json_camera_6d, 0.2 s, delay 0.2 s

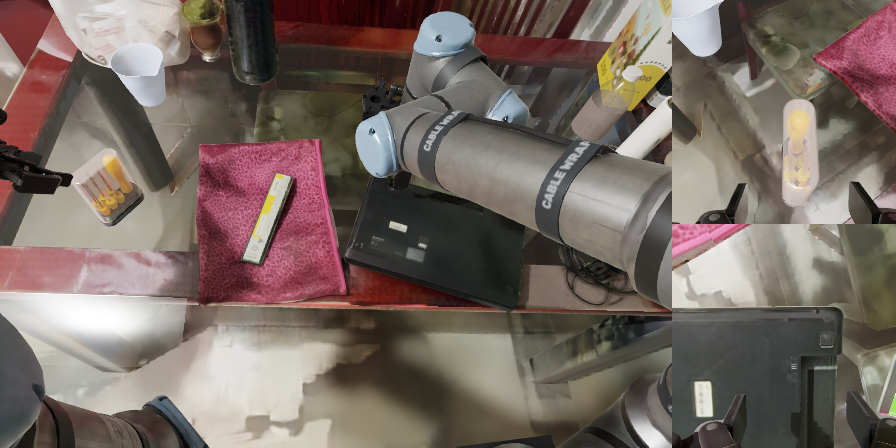R 131 -101 843, -6 50 86, 28 -82 50, 70. L -460 -88 692, 26 0 97, 84 50 -23, 70. Camera 762, 6 -50 -86
{"right": {"position": [0.131, -0.101, 0.843], "rotation": [-0.958, -0.271, 0.094, 0.281, -0.820, 0.498], "gripper": 0.070}, "left": {"position": [-0.460, -0.088, 0.692], "rotation": [0.480, -0.868, -0.125, 0.838, 0.496, -0.226], "gripper": 0.070}}

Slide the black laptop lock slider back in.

{"right": {"position": [0.132, -0.099, 0.844], "rotation": [-0.957, -0.274, 0.095, 0.284, -0.817, 0.502], "gripper": 0.066}, "left": {"position": [-0.460, -0.088, 0.692], "rotation": [0.480, -0.868, -0.124, 0.839, 0.496, -0.226], "gripper": 0.070}}
